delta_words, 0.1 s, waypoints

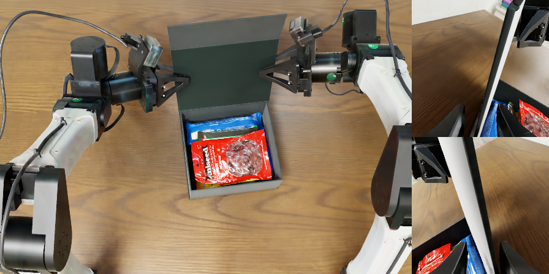R 123 720 404, -96 26 12, 22 40 89, 25. L -46 721 386, 90 26 34, 42 -37 -83, 25. Camera 901, 0 94 34, 100 0 0

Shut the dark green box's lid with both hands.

R right 10 up 8 near 54 tipaway 32 ccw 9 tipright 7 close 1 L right 7 up 7 near 55 tipaway 29 cw 9 tipleft 14 close 1
